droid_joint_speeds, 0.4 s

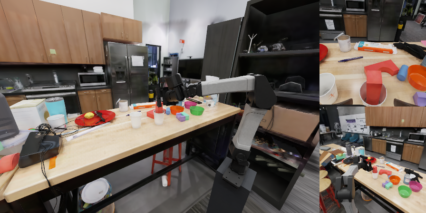R joints 30 86 74 -13 46 15, 419 111 162, 91 -30 -29, -30 -95 5, 74. Camera -53 586 389, 68 -64 -34, -68 -73 2

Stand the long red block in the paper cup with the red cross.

[0.00, 0.01, -0.03, 0.01, 0.00, 0.01, 0.00]
